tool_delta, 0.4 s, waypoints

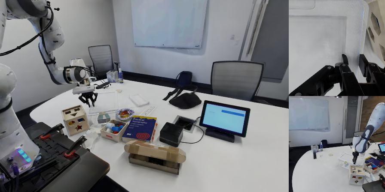R -413 517 896, 8 100 1, -98 8 -20, 24. Camera 660, -2 45 89, 100 4 0

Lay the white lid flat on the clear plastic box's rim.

R502510505500500500476
